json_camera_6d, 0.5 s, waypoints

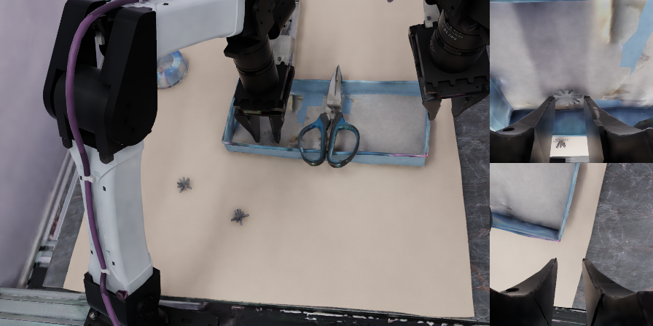R 263 -76 671, 16 25 96, 98 -10 -14, 28. L 37 -51 839, 22 51 83, 95 9 -31, 28. Camera 703, -23 -50 -84
{"right": {"position": [0.263, -0.076, 0.671], "rotation": [-0.065, -0.964, 0.259, 0.984, -0.105, -0.141], "gripper": 0.028}, "left": {"position": [0.037, -0.051, 0.839], "rotation": [0.230, -0.855, 0.464, 0.948, 0.089, -0.305], "gripper": 0.028}}

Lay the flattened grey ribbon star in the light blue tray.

{"right": {"position": [0.260, -0.077, 0.671], "rotation": [-0.062, -0.964, 0.260, 0.984, -0.102, -0.143], "gripper": 0.029}, "left": {"position": [0.028, -0.064, 0.811], "rotation": [0.224, -0.855, 0.468, 0.949, 0.082, -0.304], "gripper": 0.043}}
